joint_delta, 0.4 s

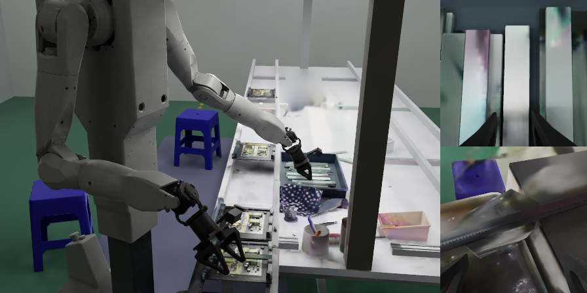R joints 6 -10 -1 97 -1 -41 0, 592 -305 222, 77 -9 -64, 1 -99 15, 89. L joints 2 38 5 -40 33 25 11, 427 756 22, 44 24 -86, 42 -91 -4, 33. Torso joints -65. Base. Head 23 57. Camera 1079 -1247 921, -46 82 -34, 87 49 0

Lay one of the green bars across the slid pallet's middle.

L500499500500500500500482 B500500500
